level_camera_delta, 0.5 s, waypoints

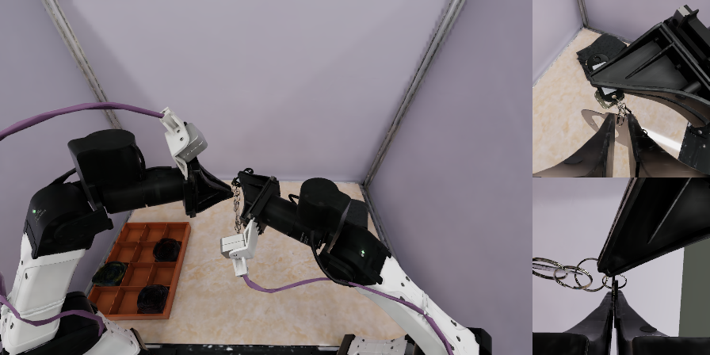R -44 328 320, -86 2 50, -13 -97 -18, 4. L -71 330 293, 88 19 43, 43 0 -90, 10. Camera 857, 1 71 70, 100 -2 0

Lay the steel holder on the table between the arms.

R500501500500499500496 L499504499498500502490
